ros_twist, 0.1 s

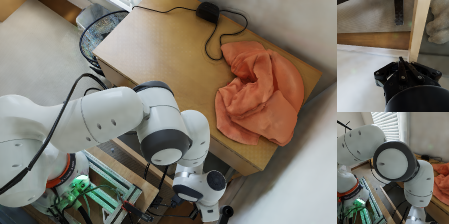R 142 -464 -289, -32 -7 -95, 95 -6 -31, 0. Camera 98 -351 938, 27 19 -94, 57 -82 0

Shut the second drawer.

twist: {linear: {x: 0.142, y: -0.002, z: -0.001}, angular: {x: 0.01, y: -0.29, z: 0.45}}
gripper: {position: 0.000}
